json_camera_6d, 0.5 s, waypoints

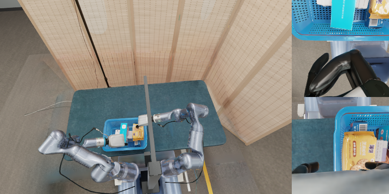R -12 232 1148, 2 76 65, -100 5 -3, 80, tips -24 81 130, -33 146 136, -35 78 86, -47 79 69, -62 78 62. L -183 335 1057, 2 67 74, 100 -6 3, 50, tips 22 91 119, 39 133 134, 37 79 83, 48 81 66, 63 81 57. Camera 1277, -1 -56 -83
{"right": {"position": [-0.012, 0.232, 1.148], "rotation": [0.056, 0.650, -0.758, -0.998, 0.050, -0.031], "gripper": 0.080, "thumb": [-0.024, 0.081, 0.130], "index": [-0.033, 0.146, 0.136], "middle": [-0.035, 0.078, 0.086], "ring": [-0.047, 0.079, 0.069], "little": [-0.062, 0.078, 0.062]}, "left": {"position": [-0.183, 0.335, 1.057], "rotation": [-0.065, -0.741, 0.669, 0.998, -0.060, 0.030], "gripper": 0.050, "thumb": [0.022, 0.091, 0.119], "index": [0.039, 0.133, 0.134], "middle": [0.037, 0.079, 0.083], "ring": [0.048, 0.081, 0.066], "little": [0.063, 0.081, 0.057]}}

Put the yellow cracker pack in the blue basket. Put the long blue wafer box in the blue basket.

{"right": {"position": [-0.002, 0.223, 1.139], "rotation": [0.048, 0.652, -0.757, -0.999, 0.047, -0.023], "gripper": 0.088, "thumb": [-0.024, 0.082, 0.130], "index": [-0.033, 0.146, 0.136], "middle": [-0.035, 0.078, 0.086], "ring": [-0.046, 0.079, 0.069], "little": [-0.062, 0.078, 0.062]}, "left": {"position": [-0.183, 0.334, 1.056], "rotation": [-0.064, -0.741, 0.668, 0.998, -0.060, 0.029], "gripper": 0.057, "thumb": [0.022, 0.092, 0.119], "index": [0.039, 0.132, 0.134], "middle": [0.037, 0.079, 0.083], "ring": [0.048, 0.081, 0.066], "little": [0.063, 0.081, 0.057]}}
